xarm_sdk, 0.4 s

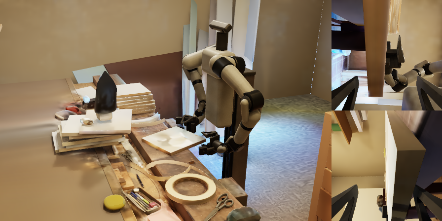R 154 -109 86, 85 53 -4, -3 -2 -100, 71. L 99 59 84, 30 -95 2, 6 4 100, 74. Camera 905 1704 913, -32 -88 -34, -94 34 0
right.set_servo_cartesian([154.5, -108.6, 86.1, -92.1, 0.3, -57.8])
right.set_gripper_position(670)
left.set_servo_cartesian([99.3, 58.8, 84.0, 88.8, 3.8, 17.4])
left.set_gripper_position(697)

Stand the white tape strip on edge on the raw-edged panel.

right.set_servo_cartesian([121.9, -127.6, 83.0, -93.6, 0.8, -58.5])
right.set_gripper_position(676)
left.set_servo_cartesian([89.0, 118.4, 93.4, 89.7, 3.8, 17.2])
left.set_gripper_position(696)
